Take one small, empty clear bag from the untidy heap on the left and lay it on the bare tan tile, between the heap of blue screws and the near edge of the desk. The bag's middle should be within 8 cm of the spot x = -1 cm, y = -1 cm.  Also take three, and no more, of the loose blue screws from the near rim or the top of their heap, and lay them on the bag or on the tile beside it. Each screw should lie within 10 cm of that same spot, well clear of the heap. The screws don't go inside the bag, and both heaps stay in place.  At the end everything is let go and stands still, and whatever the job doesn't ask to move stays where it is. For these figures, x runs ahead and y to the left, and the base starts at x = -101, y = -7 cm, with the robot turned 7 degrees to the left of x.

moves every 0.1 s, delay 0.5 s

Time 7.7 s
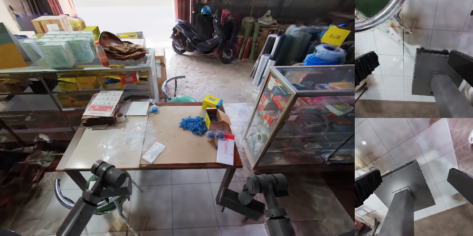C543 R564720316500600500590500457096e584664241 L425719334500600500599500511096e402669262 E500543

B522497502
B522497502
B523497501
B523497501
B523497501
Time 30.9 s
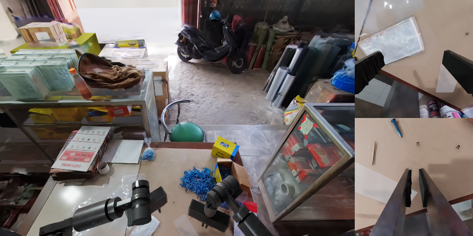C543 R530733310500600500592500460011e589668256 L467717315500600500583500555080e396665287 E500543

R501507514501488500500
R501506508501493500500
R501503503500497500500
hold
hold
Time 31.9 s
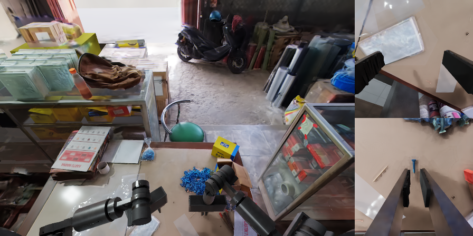C543 R532738324500600501600500500014e592668271 L467717315500600500583500555080e396665287 E500543

R500504500
R500502500
hold
hold
hold
hold
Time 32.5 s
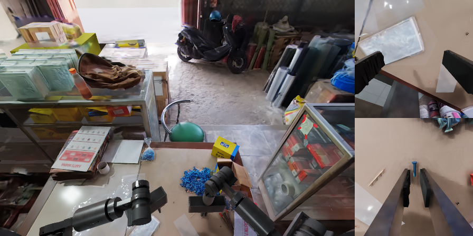C543 R532742324500600501600500500014e592668271 L467717315500600500583500555080e396665287 E500543

R500500500500500500486
R500500500500500500486
hold
hold
hold
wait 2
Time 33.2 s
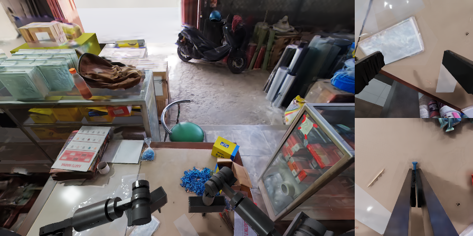C543 R531742324500600501600500500002e593668271 L467717315500600500583500555080e396665287 E500543

hold
hold
R500497498
R500494496
R500493492
R500493488
R500496492
R500499497
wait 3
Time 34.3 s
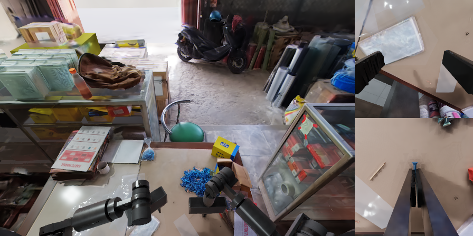C543 R532739321500600501600500501002e593668270 L467717315500600500583500555080e396665287 E500543

R500500496500503500499
R500500491500506500499
R499500483499511500499
R499500477499515500499
R499501475500516500499
R500501475500517500499
R499502477500515500499
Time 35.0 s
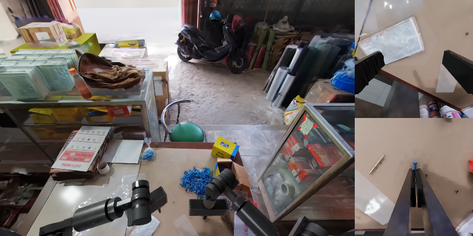C543 R532739319500600501600500497002e593669267 L467717315500600500583500555080e396665287 E500543

R499504479500513501499
R500505485500510501499
R500505490500507500499
R500504495500504500514
R500503498499502500509
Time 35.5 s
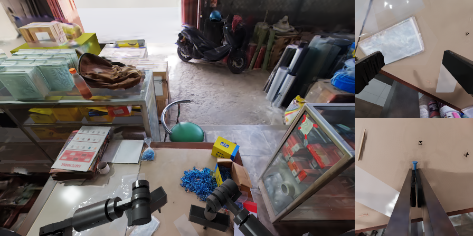C543 R531739307500600501594500467002e592669255 L467717315500600500583500555080e396665287 E500543

hold
hold
hold
hold
R499494502
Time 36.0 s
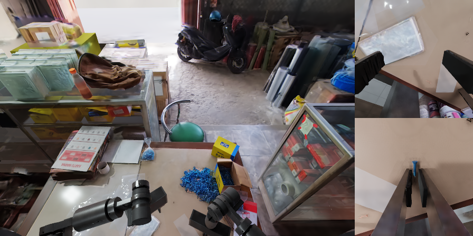C543 R531742302500600501590501456011e592668249 L467717315500600500583500555080e396665287 E500543

R498488504500498500500
R493485517501496500500
R488483528501495500500
R484487538500495500500
R481492544500494500500
R481495546500494500500
R481498546500494500500
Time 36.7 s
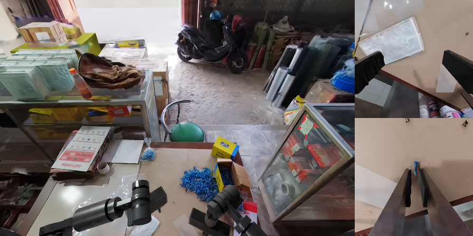C543 R531738304500600500590500457011e590668251 L467717315500600500583500555080e396665287 E500543

R481500546500494500500
R481502546500494500500
R481505546501493500500
R482506545501493500500
R487505533500496500500
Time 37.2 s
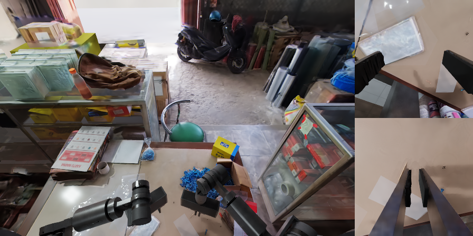C543 R521734327500600500595500468011e580662273 L467717315500600500583500555080e396665287 E500543

R491504522500497500500
R496502510
R499499503
hold
hold
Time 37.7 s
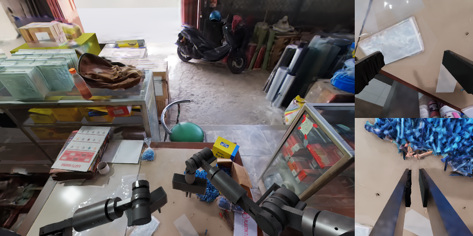C543 R513737348500600501598500478011e572652293 L467717315500600500583500555080e396665287 E500543

R499502499500498500500
R498505498500496500500
R499505499
R500503500
R500503500
R500503500
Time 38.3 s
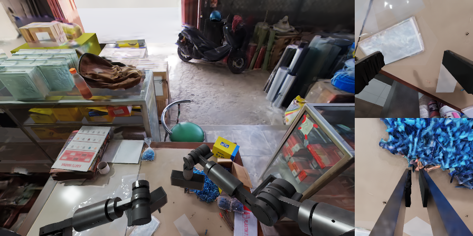C543 R511738352500600501598500481011e570647298 L467717315500600500583500555080e396665287 E500543

R500502500
R500502500
R500502500
R500502500
hold
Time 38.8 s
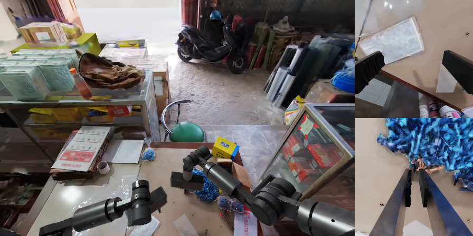C543 R511741352500600501599500484011e569647298 L467717315500600500583500555080e396665287 E500543

R500501500
hold
hold
hold
hold
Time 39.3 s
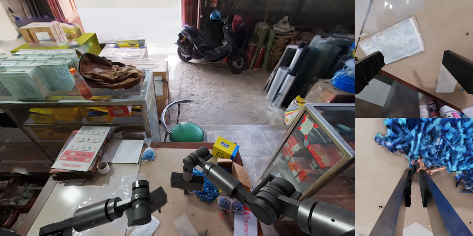C543 R511742352500600501599500484011e569647299 L467717315500600500583500555080e396665287 E500543

hold
R500500501
R500500501500500500489
R500500500500500500489
hold
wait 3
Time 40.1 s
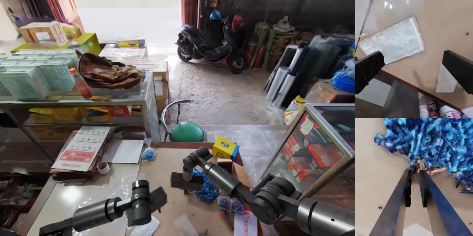C543 R511742352500600501599500484002e569647299 L467717315500600500583500555080e396665287 E500543

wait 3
R499496496
R499493492
R498492484
R497491477
R497495485
R499499496
hold
hold
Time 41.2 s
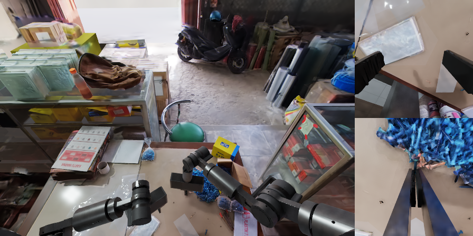C543 R510740349500600501599500484002e569648297 L467717315500600500583500555080e396665287 E500543

hold
R504500490500502500499
R509499481500505500499
R516500465499508500499
R521500453499510501499
R523502449500510500499
R523503449500510500499
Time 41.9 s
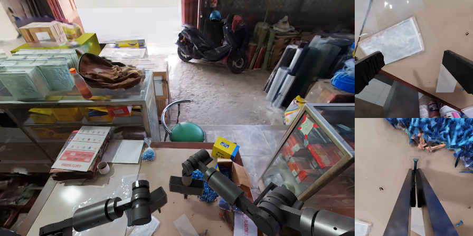C543 R510737343500600501598500483002e572653288 L467717315500600500583500555080e396665287 E500543

R520505453499509500499
R519506457499508500499e522512464
R514507469500506500499e519508474
R510509479500504500499
R505507489500503500514
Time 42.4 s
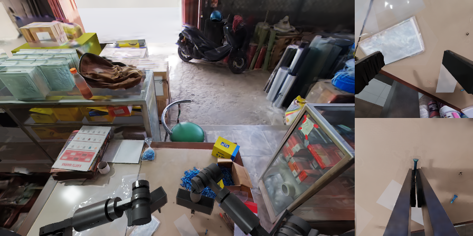C543 R520737320499600501594501465002e580663269 L467717315500600500583500555080e396665287 E500543

R503506495500502500509
R501503498
hold
hold
hold
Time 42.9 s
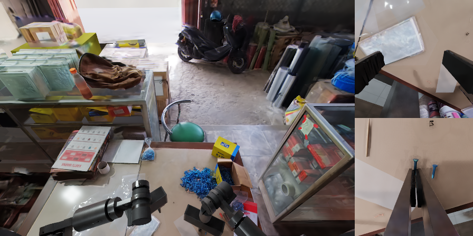C543 R526741306499600500590501456010e588667255 L467717315500600500583500555080e396665287 E500543

R500495502499499500500
R500489503
R499484515497498501500
R499482526495496502500
R498486537495496503500
R498492543495496502500
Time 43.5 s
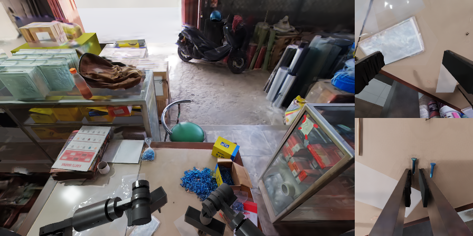C543 R526741305500600499590500455011e588667256 L467717315500600500583500555080e396665287 E500543

R499497546495496502500
R498501546495496503500
R499505545495495502500
R499508545495495502500
R499507534496497502500
